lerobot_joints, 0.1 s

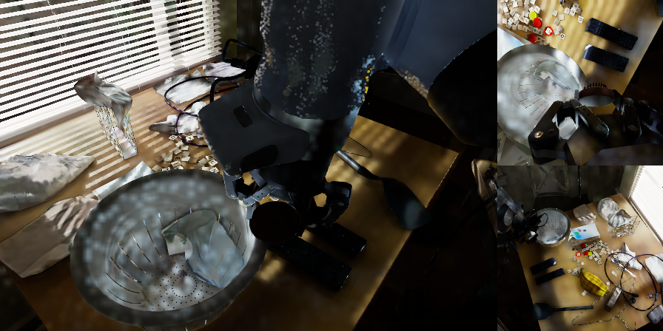R joints 15 9 9 -127 -19 136 -48, 514 192 197, 10 -16 -98, -99 4 -11, 64. Camera 477 476 529, 19 -74 -65, -97 -26 1
{"j1.pos": 15.5, "j2.pos": 9.0, "j3.pos": 8.7, "j4.pos": -127.3, "j5.pos": -18.8, "j6.pos": 136.4, "j7.pos": -48.3, "grip.pos": 72}

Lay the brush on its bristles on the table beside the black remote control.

{"j1.pos": 14.2, "j2.pos": 1.0, "j3.pos": 9.5, "j4.pos": -138.2, "j5.pos": -11.4, "j6.pos": 143.1, "j7.pos": -55.2, "grip.pos": 27}
